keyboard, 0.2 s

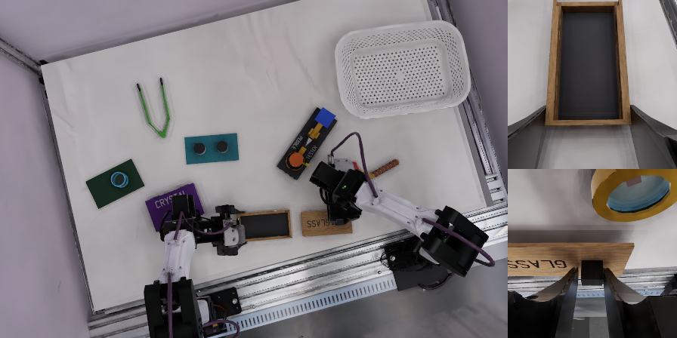R 232 1289 -21, 2 98 -19, 100 0 8, 20. L -27 1296 -45, 90 44 7, 8 0 -100, 76. Camera 1322, 0 100 9, 100 0 0

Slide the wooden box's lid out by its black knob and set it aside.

R> f5 w1 x12 L> f1 z10
